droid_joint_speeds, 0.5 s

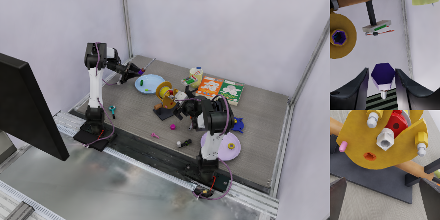R joints 32 84 20 54 -31 -37, 277 -41 133, 42 90 -14, 80 -29 53, 86. L joints 22 124 88 -61 66 -70, 411 288 141, 29 -87 -40, 95 23 18, 27. Camera -623 -412 1006, 65 33 -69, 45 -89 0

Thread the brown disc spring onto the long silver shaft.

[0.00, 0.00, 0.00, 0.00, -0.01, 0.01, 0.00, -0.07, -0.04, 0.16, 0.10, -0.37, 0.22, 1.00]
